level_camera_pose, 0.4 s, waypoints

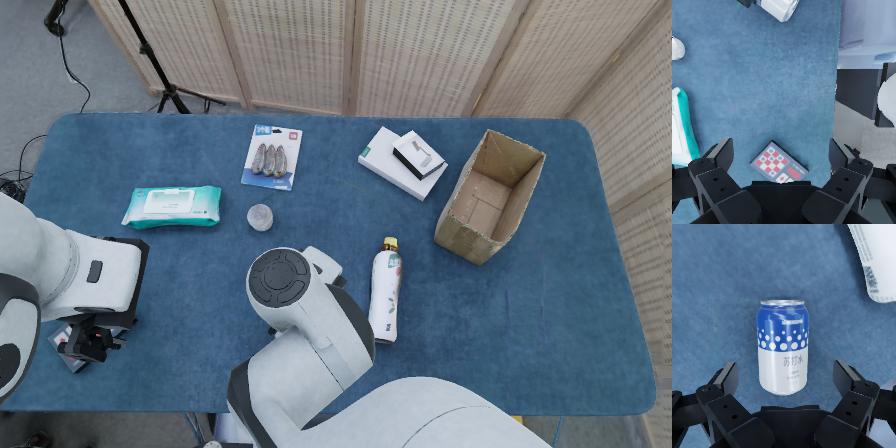R -53 750 107, 1 100 0, 81 0 -58, 85. L -279 551 95, -1 100 -1, -3 -1 -100, 85. Camera 860, 2 93 37, 100 -2 0
R487688277501600500581500442085 L430638274499600499497499400085

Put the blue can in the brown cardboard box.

R487706277
